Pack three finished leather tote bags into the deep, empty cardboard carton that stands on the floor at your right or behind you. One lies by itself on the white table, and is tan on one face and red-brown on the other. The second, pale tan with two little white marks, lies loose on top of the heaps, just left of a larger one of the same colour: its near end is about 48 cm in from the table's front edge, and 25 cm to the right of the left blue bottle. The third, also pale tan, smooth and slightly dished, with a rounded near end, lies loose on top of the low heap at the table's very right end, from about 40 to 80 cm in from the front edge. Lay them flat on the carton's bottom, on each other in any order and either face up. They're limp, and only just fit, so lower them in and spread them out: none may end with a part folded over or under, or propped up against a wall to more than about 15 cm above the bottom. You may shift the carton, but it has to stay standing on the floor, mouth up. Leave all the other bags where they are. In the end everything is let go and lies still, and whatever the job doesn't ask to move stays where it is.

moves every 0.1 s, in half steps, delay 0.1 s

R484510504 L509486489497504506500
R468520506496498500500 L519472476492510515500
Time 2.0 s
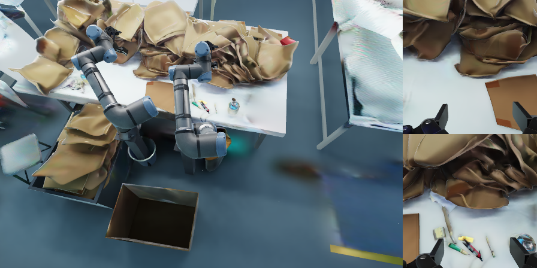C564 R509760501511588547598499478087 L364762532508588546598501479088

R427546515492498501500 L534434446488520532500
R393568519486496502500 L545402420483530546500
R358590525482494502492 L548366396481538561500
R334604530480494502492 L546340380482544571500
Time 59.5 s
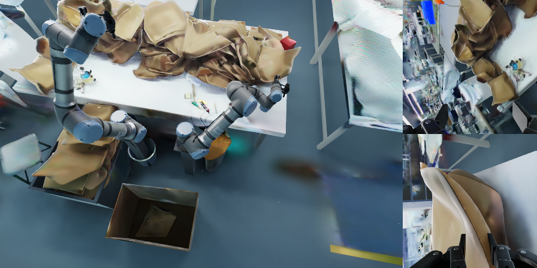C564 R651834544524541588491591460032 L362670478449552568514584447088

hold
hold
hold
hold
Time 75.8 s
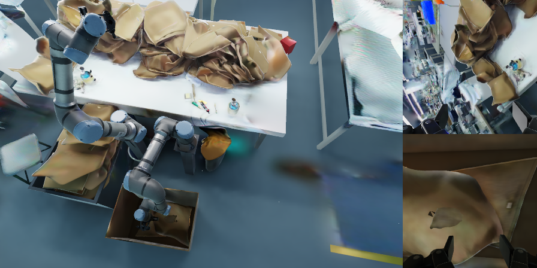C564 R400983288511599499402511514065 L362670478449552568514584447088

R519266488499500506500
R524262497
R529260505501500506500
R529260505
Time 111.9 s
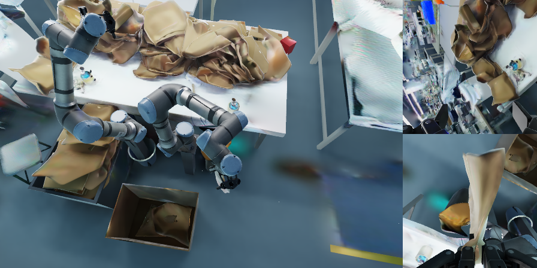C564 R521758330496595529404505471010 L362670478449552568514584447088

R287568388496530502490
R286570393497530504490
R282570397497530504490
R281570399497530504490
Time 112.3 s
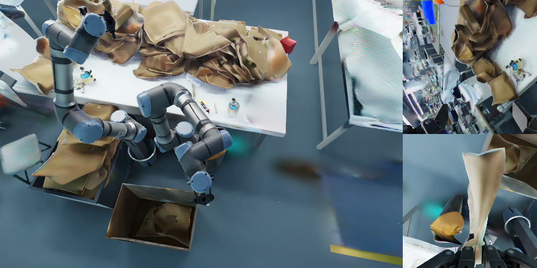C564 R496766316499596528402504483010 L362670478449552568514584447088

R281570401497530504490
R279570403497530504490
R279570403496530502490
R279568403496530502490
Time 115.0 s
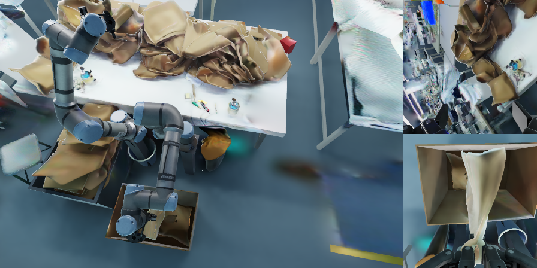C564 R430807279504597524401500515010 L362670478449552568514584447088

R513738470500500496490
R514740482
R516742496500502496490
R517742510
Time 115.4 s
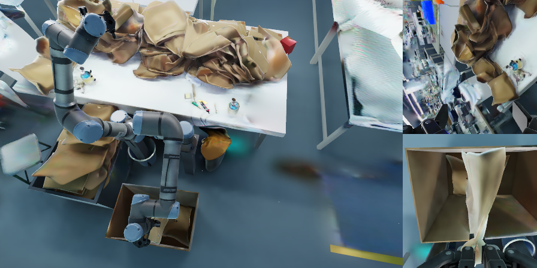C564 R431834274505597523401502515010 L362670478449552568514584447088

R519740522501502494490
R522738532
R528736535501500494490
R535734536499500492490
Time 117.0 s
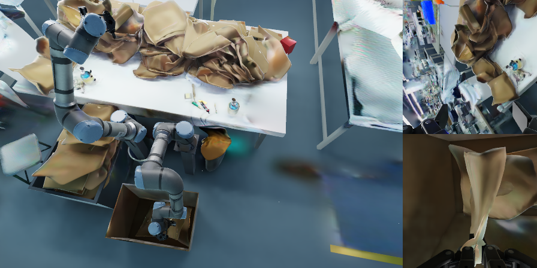C564 R443940281521595521403518519010 L362670478449552568514584447088

R368616524499502490490
R362614524499502492490
R366614524500500496490
R372616523500500500490
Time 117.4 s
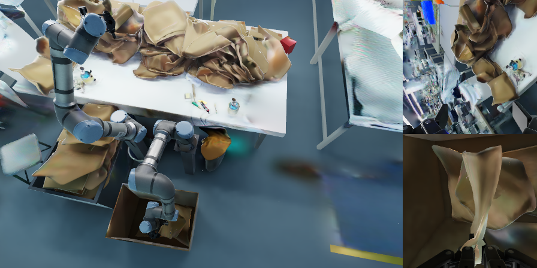C564 R428954283525595520404522519010 L362670478449552568514584447088

R380622522501498506490
R388626521503498510490
R396626520503498512490
R404626520503498512490
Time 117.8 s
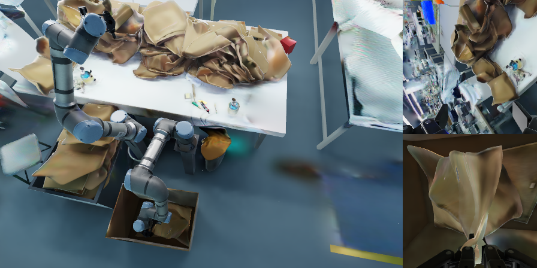C564 R413969286524595520404520519010 L362670478449552568514584447088

R418618518503496512490
R427610517501496512490
R437606516501496512490
R445602513501496512490
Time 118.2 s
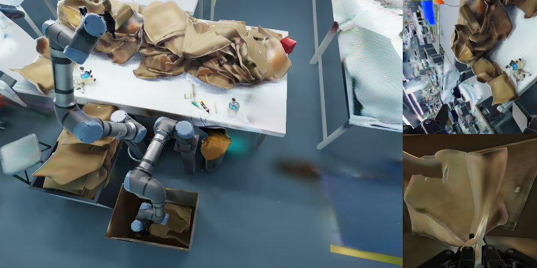C564 R403983287519596521403515518010 L362670478449552568514584447088

R451594512501498512490
R457586511501498512490
R469562510501498508490
R481540508
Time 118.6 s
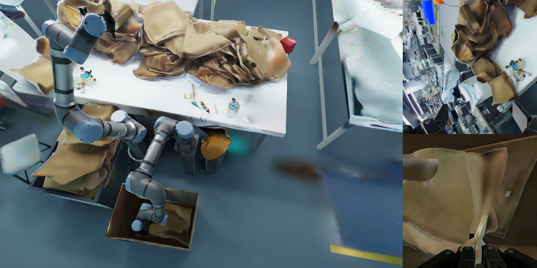C564 R396994288514597522402510517010 L362670478449552568514584447088

R491524505
R495512505
R498506502
R498504502
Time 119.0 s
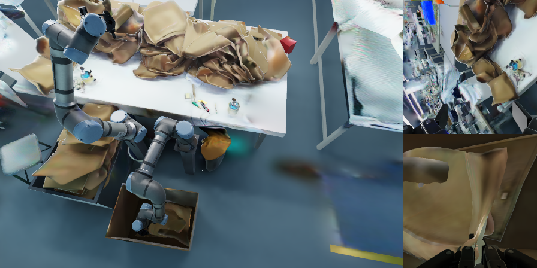C564 R395998289512597522402508516010 L362670478449552568514584447088

hold
hold
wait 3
R502498502502500500540
R502498500502500500540
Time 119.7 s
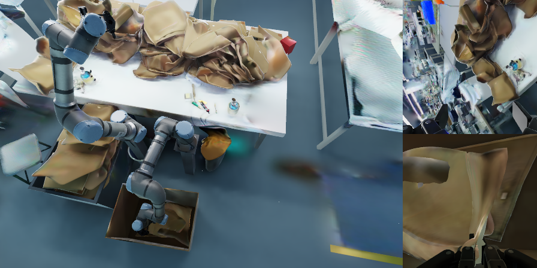C564 R394998289512597522402508516010 L362670478449552568514584447088

R502498500500500500540
R500498498500500500540
R500498496500500500540
R500498496500500500533
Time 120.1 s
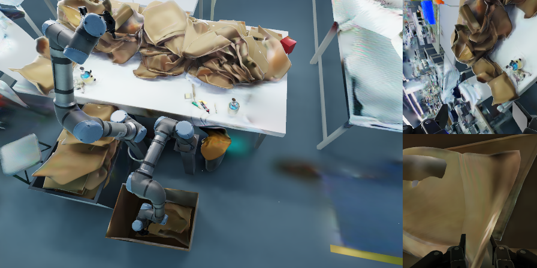C564 R394998290512597523402508516039 L362670478449552568514584447088

R500498496500500500518
R500498496500500500515
R500500498498500500511
hold
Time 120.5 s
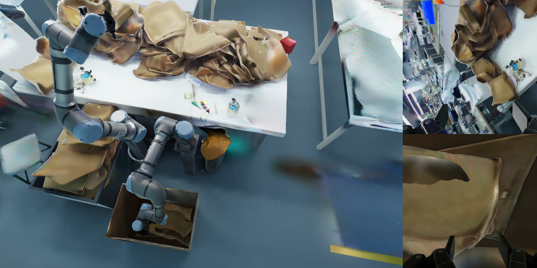C564 R394998289512597523402508516063 L362670478449552568514584447088

hold
hold
hold
hold
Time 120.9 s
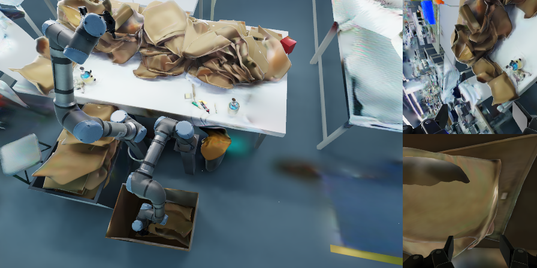C564 R394998289512597522402508516065 L362670478449552568514584447088

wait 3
R496482498
R494462497
R490426497
R486394500
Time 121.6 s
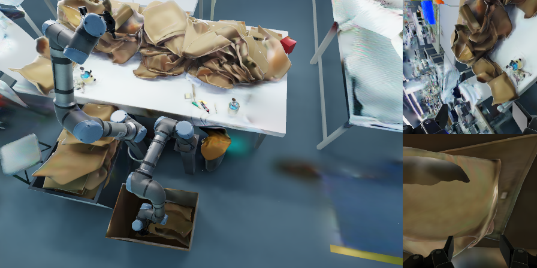C564 R394997289512597522402508516065 L362670478449552568514584447088

R490368499
R494350499
R509328493496500502500
R523308487493500505500
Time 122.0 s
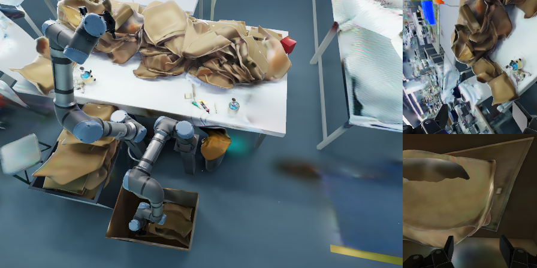C564 R393982289512597522402509516065 L362670478449552568514584447088

R539294489491500505500
R551284490487500508500
R556280493487500506500
R558278497487500506500
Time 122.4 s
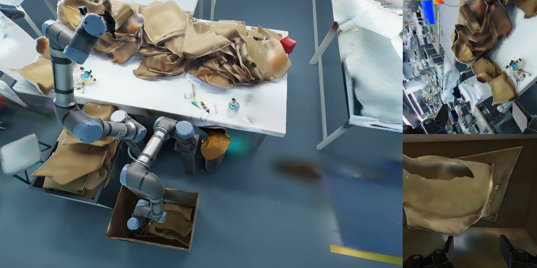C564 R397958287510598518402507516065 L362670478449552568514584447088

R554278496487498506500
R550276494487498506500
R541274491487498508500
R533274490487500508500
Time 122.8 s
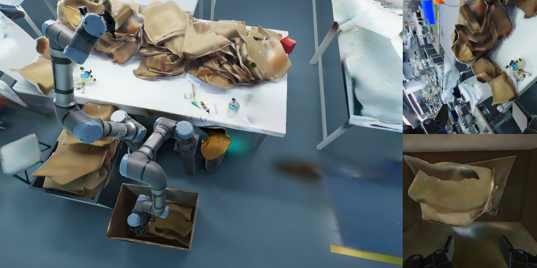C564 R403931287508599513401506515065 L362670478449552568514584447088

R527272491489500507500
R521272491489500507500
R522270495489500507500
R520270502489500507500
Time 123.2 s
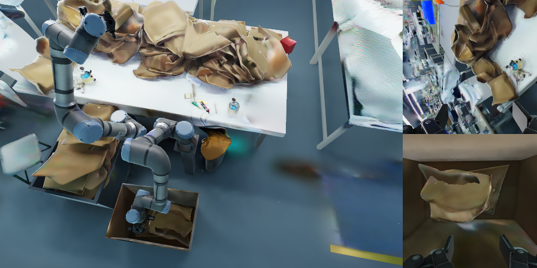C564 R406904285505600507401504515065 L362670478449552568514584447088

R521278510489500507500
R522286517491500507500
R521322522493500505500
R519356522493500505500
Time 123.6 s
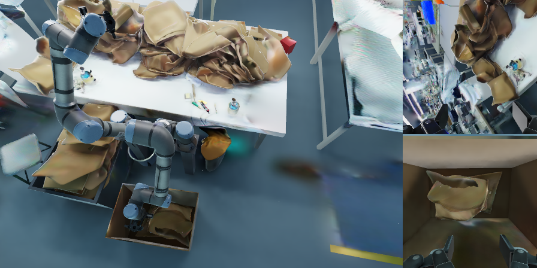C564 R409877286502600503401501515065 L362670478449552568514584447088

R512406517
R509442511
R505470507
R502486504
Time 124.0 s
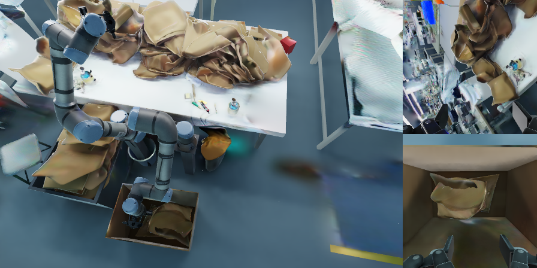C564 R410863288500600500401500515065 L362670478449552568514584447088

R502494502
hold
hold
hold
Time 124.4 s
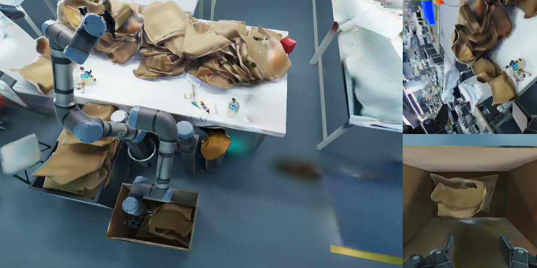C564 R410862288500600500401500515065 L362670478449552568514584447088

hold
hold
hold
hold
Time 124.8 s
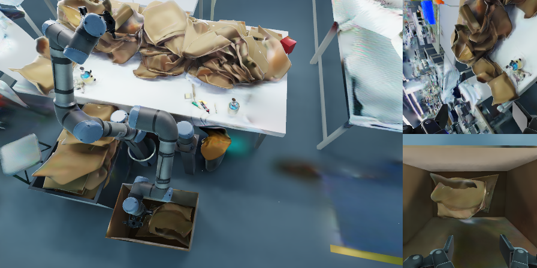C564 R411862288500600500401500515065 L362670478449552568514584447088

hold
hold
hold
hold
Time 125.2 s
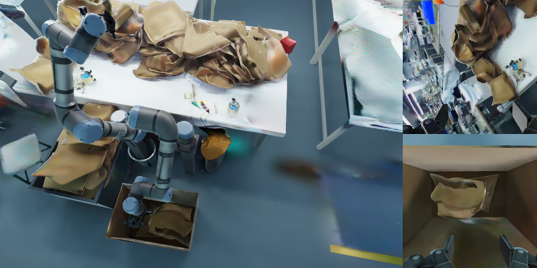C564 R411862288500600500401500515065 L362670478449552568514584447088

hold
hold
hold
hold
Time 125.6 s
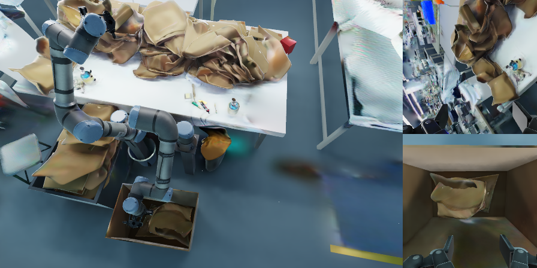C564 R411862288500600500401500515065 L362670478449552568514584447088

done
